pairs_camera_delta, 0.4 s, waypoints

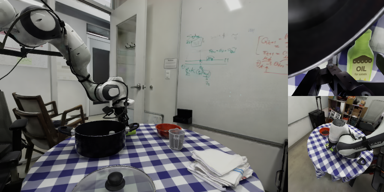R -123 223 882, 12 98 16, -45 -9 89, 62. Camera 338, 3 -99 -10

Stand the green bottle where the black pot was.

position x=+4 y=+5 z=+9 rotation rx=+0.9 ry=-0.6 rz=-0.3 grip=-5
